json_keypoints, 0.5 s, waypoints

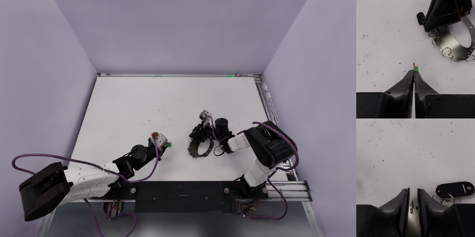R 285 -71 35, 45 81 -38, 73 -58 -37, 10. L 199 60 103, 67 -70 -25, -72 -69 -1, 4. Camera -110 11 854, 52 -1 -86, -1 -100 0
{"right": {"points": [230.9, -167.8, 80.8, 273.6, -61.8, 41.1, 295.7, -79.3, 29.8]}, "left": {"points": [118.3, 143.6, 132.6, 190.7, 52.0, 102.9, 207.7, 68.3, 103.1]}}

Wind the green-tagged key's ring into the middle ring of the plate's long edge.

{"right": {"points": [217.7, -175.3, 76.4, 258.9, -69.2, 35.7, 281.0, -86.4, 24.2]}, "left": {"points": [118.2, 143.7, 132.5, 192.1, 53.4, 102.8, 206.4, 67.3, 103.0]}}
